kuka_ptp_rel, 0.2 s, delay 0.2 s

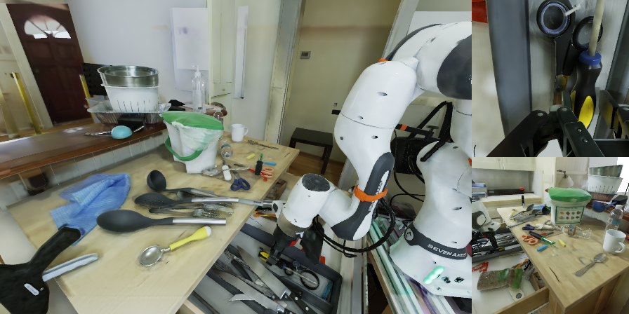R joints 25 28 -18 -149 -32 190 56, 442 86 -160, 20 -2 -98, 26 96 4, 35. Camera 473 542 440, 22 -87 -44, -96 -27 5

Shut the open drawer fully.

PTP_REL {A1 -0.01, A2 0.03, A3 0.04, A4 0.06, A5 0.02, A6 -0.03, A7 0.01}
GRIP(34.8)
